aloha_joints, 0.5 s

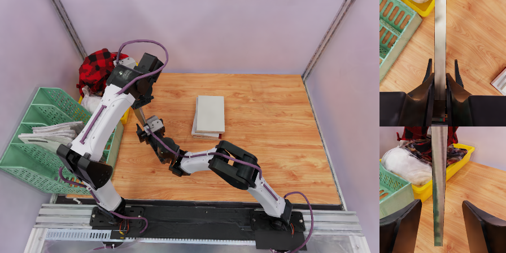R joints 66 131 80 62 32 -5, 335 217 159, 82 55 15, 56 -83 2, 55. L joints -27 97 115 -84 -37 -53, 339 220 289, 55 39 -74, 56 -83 -1, 11. Camera -168 13 939, 53 2 -85, 3 -100 -1
[-0.477, 1.700, 2.002, -1.469, -0.638, -0.929, 0.12, 1.150, 2.295, 1.388, 1.079, 0.553, -0.095, 0.62]

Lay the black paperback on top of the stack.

[-0.478, 1.699, 1.998, -1.473, -0.640, -0.934, 0.00, 1.154, 2.293, 1.386, 1.083, 0.559, -0.093, 0.63]
